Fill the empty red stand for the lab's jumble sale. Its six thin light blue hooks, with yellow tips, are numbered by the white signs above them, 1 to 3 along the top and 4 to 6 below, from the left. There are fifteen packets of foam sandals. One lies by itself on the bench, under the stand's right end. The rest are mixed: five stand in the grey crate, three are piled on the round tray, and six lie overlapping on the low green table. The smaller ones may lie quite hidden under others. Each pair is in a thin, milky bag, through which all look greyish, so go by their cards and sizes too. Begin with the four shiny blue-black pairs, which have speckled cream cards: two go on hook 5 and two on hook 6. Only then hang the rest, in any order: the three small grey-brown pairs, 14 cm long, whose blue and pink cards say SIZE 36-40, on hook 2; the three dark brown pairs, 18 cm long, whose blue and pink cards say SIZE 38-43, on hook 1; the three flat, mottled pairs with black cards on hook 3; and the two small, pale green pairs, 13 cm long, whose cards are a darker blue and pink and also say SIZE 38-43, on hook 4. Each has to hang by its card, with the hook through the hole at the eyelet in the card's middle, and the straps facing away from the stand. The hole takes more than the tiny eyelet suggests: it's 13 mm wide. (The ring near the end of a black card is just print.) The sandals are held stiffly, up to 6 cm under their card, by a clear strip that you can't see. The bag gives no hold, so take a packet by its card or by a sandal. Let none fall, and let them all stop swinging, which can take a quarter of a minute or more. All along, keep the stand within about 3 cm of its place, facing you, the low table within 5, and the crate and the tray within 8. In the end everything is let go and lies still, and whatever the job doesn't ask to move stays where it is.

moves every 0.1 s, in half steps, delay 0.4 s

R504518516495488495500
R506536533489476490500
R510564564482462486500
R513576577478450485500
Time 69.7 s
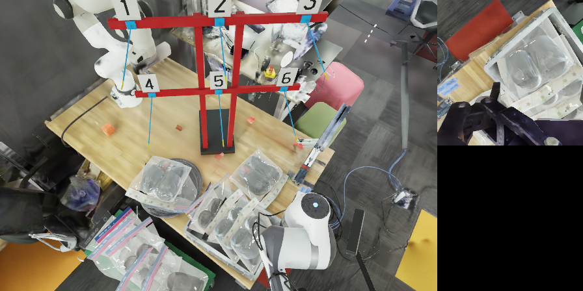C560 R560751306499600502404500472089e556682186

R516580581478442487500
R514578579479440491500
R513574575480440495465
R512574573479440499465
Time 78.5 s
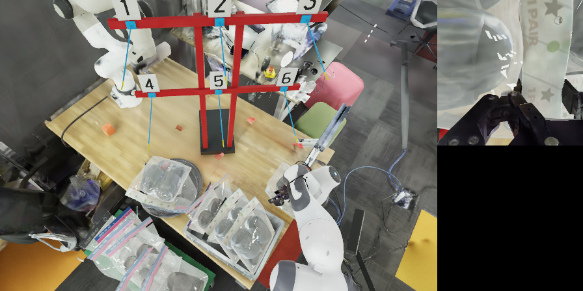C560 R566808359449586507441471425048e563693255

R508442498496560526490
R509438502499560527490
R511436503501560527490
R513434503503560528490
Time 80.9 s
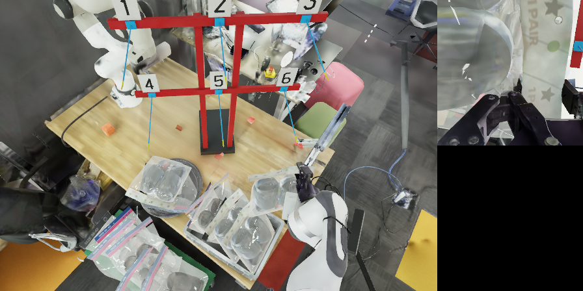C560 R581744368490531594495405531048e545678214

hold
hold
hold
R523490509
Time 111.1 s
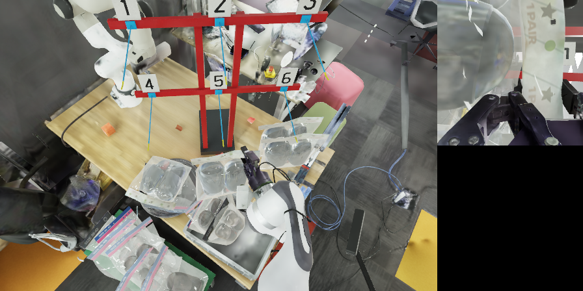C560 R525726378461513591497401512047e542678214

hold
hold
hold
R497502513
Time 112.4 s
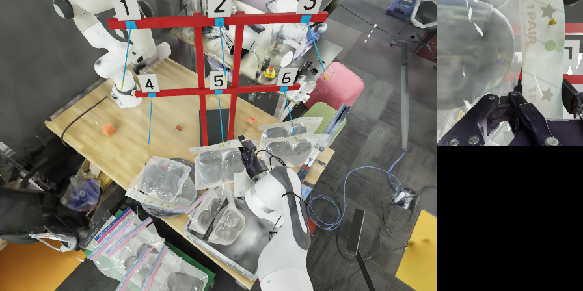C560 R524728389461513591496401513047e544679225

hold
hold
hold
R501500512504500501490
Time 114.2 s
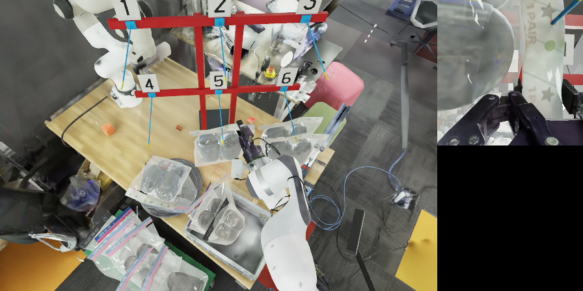C560 R523728407461497592498400495047e547684243

R500500500500500500510
hold
R500506500
hold
hold
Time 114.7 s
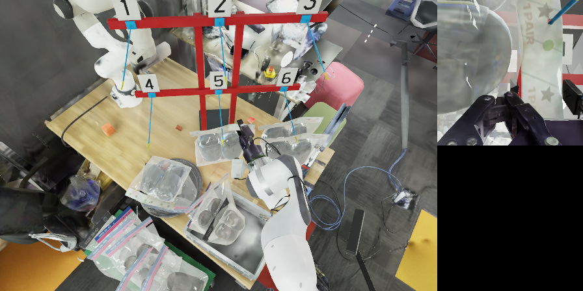C560 R523727407461496592498400495057e547684243

hold
hold
hold
hold
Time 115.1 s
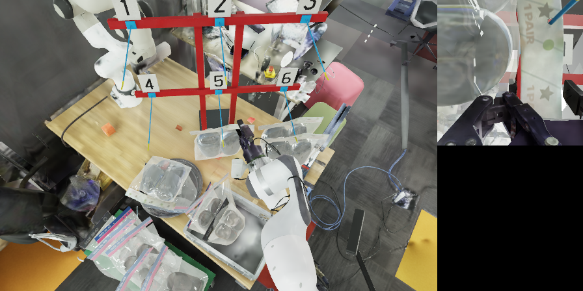C560 R523727407461497592498400495057e547684243

R502500477
R504500451
R509498405
R513494379
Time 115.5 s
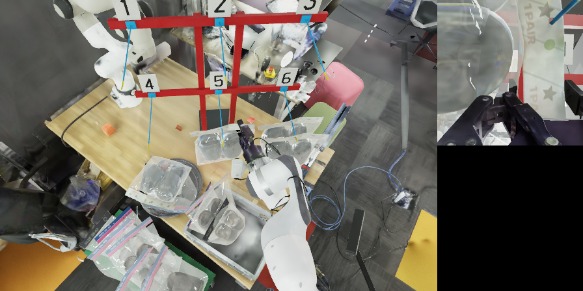C560 R523727407461497592498400495057e547684241

R492510368499492494500
R466526372495482487500
R427550407490466476500
R409560434488456468500
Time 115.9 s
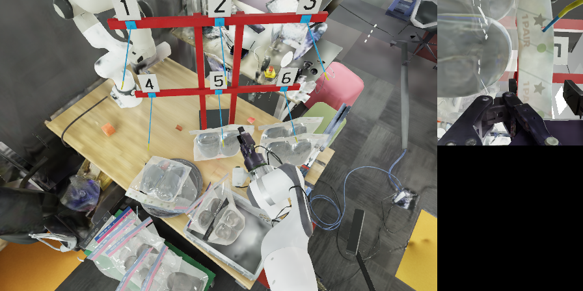C560 R524727392462497592497400496057e545681230

R401566465485454465500
R405566474486456462500
R402562481488456462500
R399566484490454459500
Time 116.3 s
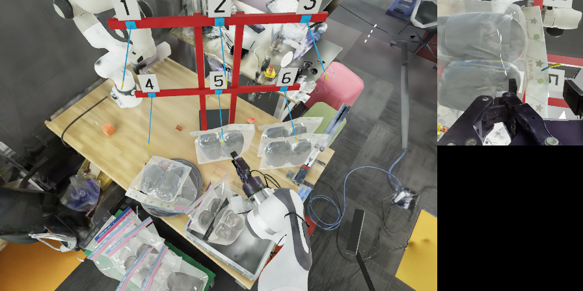C560 R511736371444510582481402499057e542678216

R398570488493454456500
R396570489495454454500
R394570489498454453500
R395568491501452454500
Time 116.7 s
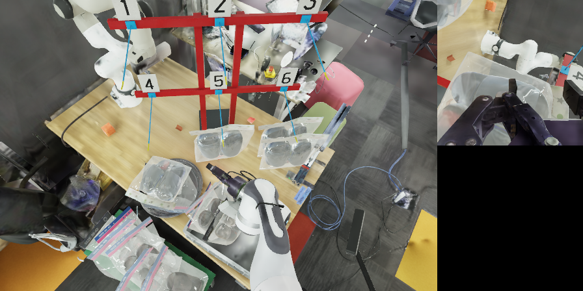C560 R490750366426535558454411495057e542679223

R396572495505452455500
R396574497510452456500
R393574500516454457500
R391574501516454459500
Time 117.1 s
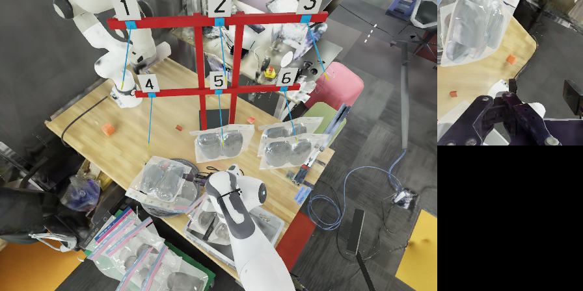C560 R467764363426560531432431474057e539683236

R392578504521454460500
R395580508523454459500
R398580511525456461500
R398582511528458462500
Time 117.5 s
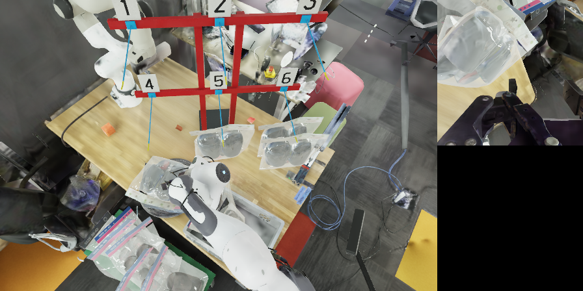C560 R445780362440579515430458442057e532691252

R409584515527462467500
R415586515524468471500
R449568519513484484500
R476552518
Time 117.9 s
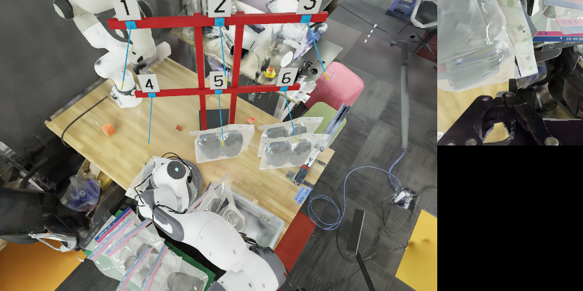C560 R422798362460591514448490415057e518704263

R504520516
R503502503
R499496496
hold
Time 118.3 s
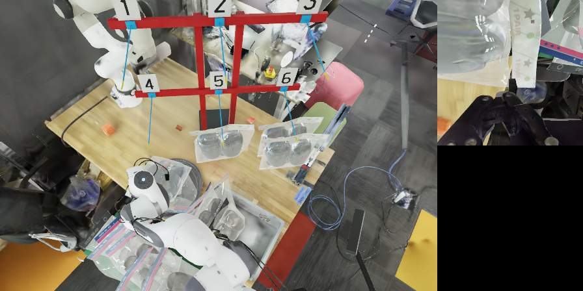C560 R410813365469593519460505408057e506717268

hold
hold
hold
hold
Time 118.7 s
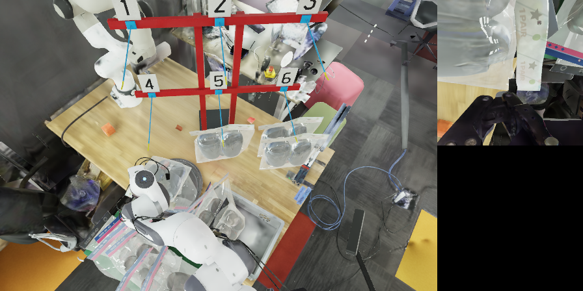C560 R410814366469593519460505408057e506719269

hold
hold
hold
R491526506
R483552513499498504500
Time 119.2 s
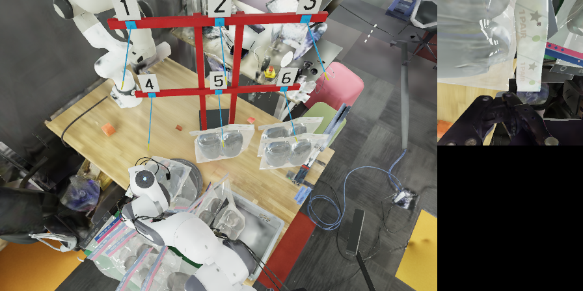C560 R410814365469593519460505408057e505720269

R468582522
R466590527501498506500
R470568520
R477544514
R484526510
R488524509
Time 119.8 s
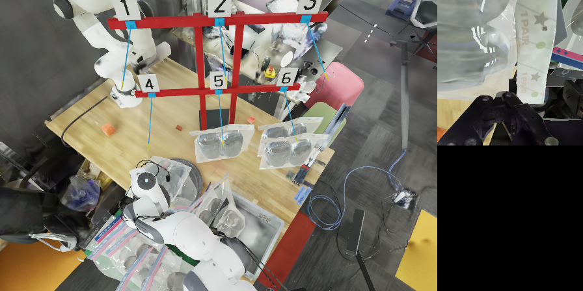C560 R406828368467593517461503408057e503729272

R493516506
R497506503
hold
hold
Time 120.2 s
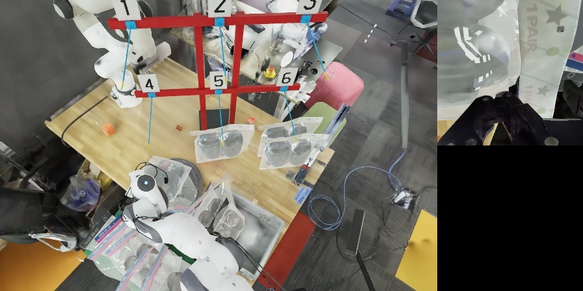C560 R402836370466592518461503408057e500738274

R500502502500500500460
R500500500500500500460
R500500500500500500460
R498500500500500500460
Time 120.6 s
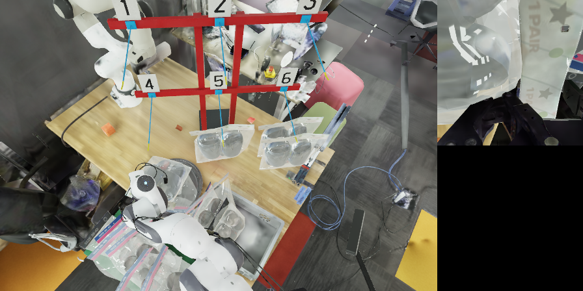C560 R402836370466592518461504408057e500740275

R498500500500500500460
R498500500500500500460
hold
hold
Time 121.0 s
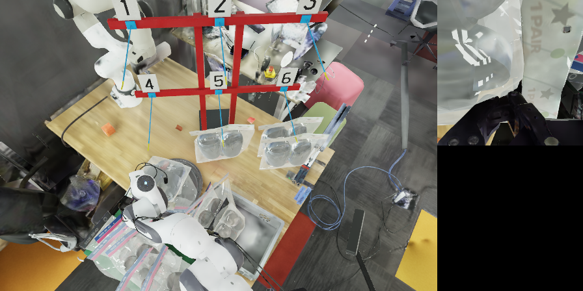C560 R402836370466592518461504408048e500740275

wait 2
R500478500
R500458500
R502430500
R506418499
R506434499
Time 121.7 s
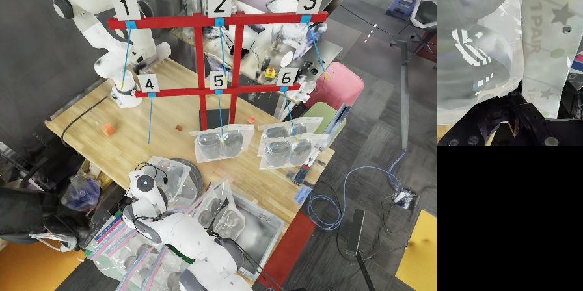C560 R402836370466592518461504408048e500739274

R506456499
R504484499
R502496501
R502498501
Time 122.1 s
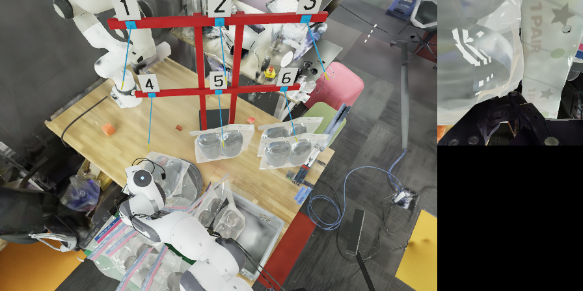C560 R402821370466592518461503408048e501733273

R502496501
R502496501
R502496501
hold
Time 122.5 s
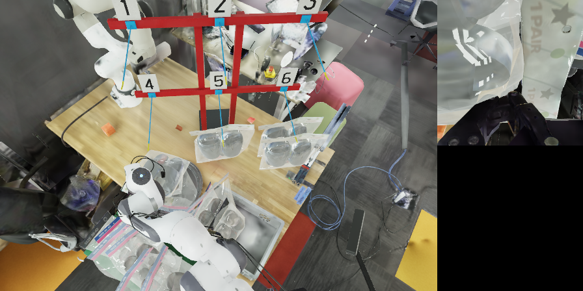C560 R402819370466592518461503408048e501731272

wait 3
R513496495500490494490
R526494487501482487490
R546484478501470479490
R557478473501460473490
R570474468502450468490
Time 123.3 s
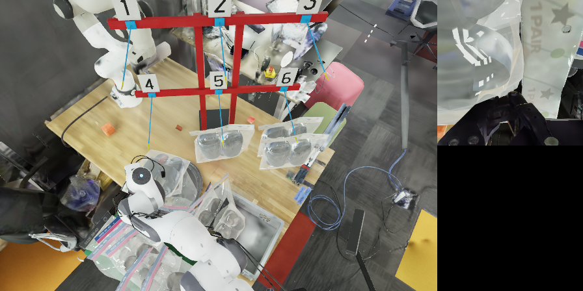C560 R402819370467593518463504407048e502730272

R576472466502444467490
R578472464502444467490
R576468466502444468490
R573466471502442468490
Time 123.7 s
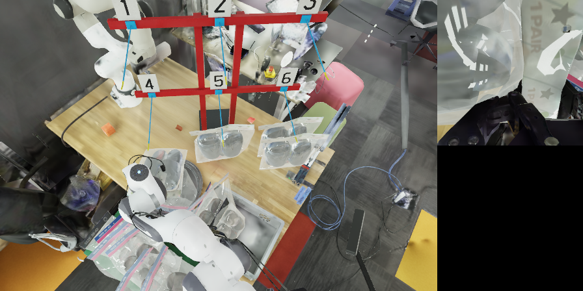C560 R414815365482598512494511401048e505723270

R574466473502442468490
R571464478502444468490
R571462478502444468490
R572456482502442468490
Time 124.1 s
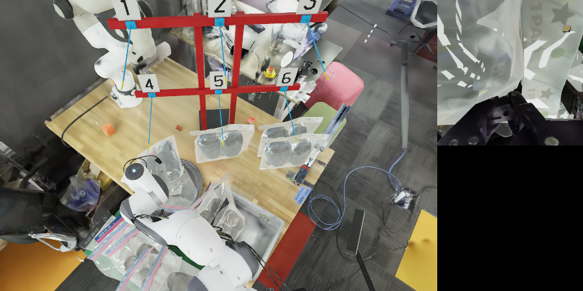C560 R431808358502600510539508408048e509713266

R573454486504442468490
R576448489506444467490
R576446491506444467490
R579436495509444469490
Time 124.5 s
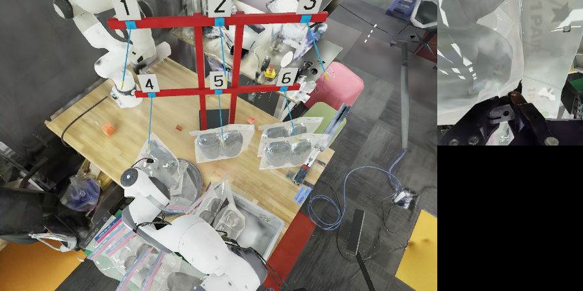C560 R446800354520597516575495434048e513703259

R582430498511444468490
R589422500515444467490
R593418501517444469490
R598412504521446470490
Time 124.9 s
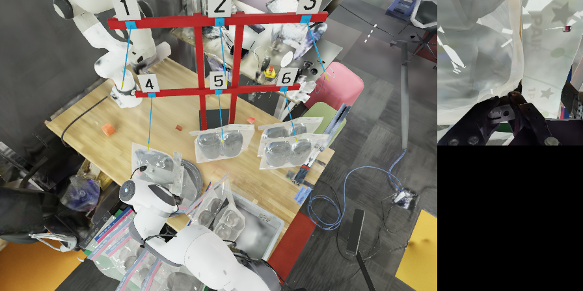C560 R463788353534589532592476469048e520693249

R602410503523448469490
R599410500525450467490
R598412498524450465490
R593424493520454458490
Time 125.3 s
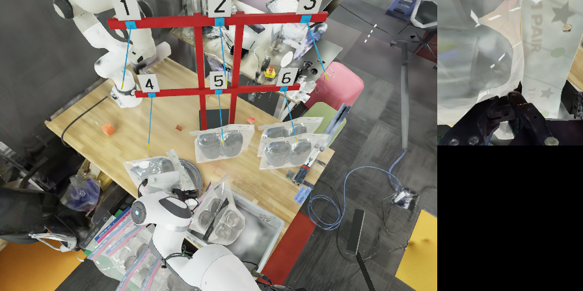C560 R482770354536574556589454503048e532683231

R587436493517458454490
R571456495512464450490
R564464498511466446490
R554476503506472443490
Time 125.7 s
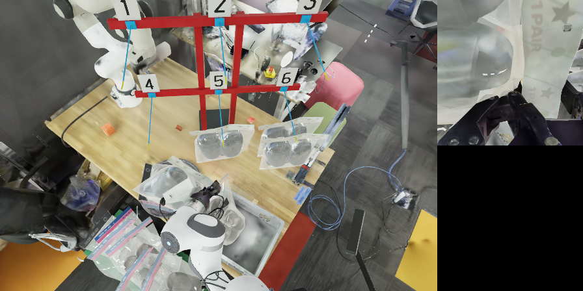C560 R503751353529554579567429523048e544678211

R549482506506474441490
R538486521502482450490
R527488534503488462490
R507488546499494482490
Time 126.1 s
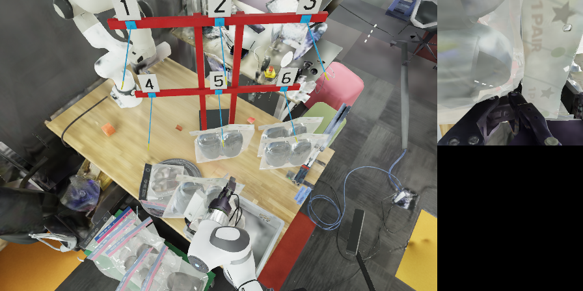C560 R518744352527536589526408529048e548679199

R493492547
R491494529
R497496511
hold
